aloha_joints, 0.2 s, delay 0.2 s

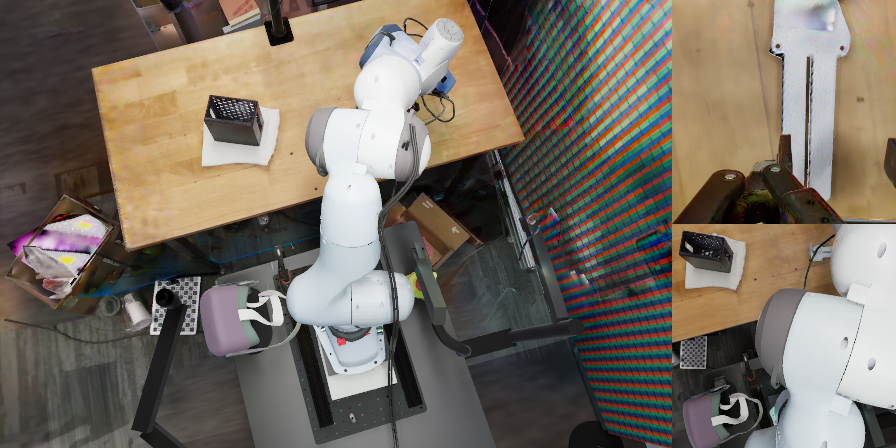R joints -13 33 -21 -108 31 131 43, 534 -298 74, 6 21 -98, 99 -13 3, 58. Camera -120 58 1422, 25 -6 -97, -26 -97 0
[-0.233, 0.577, -0.365, -1.885, 0.543, 2.291, 0.748, 0.66]

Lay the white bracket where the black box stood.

[-0.200, 0.503, -0.398, -1.925, 0.473, 2.258, 0.792, 0.66]
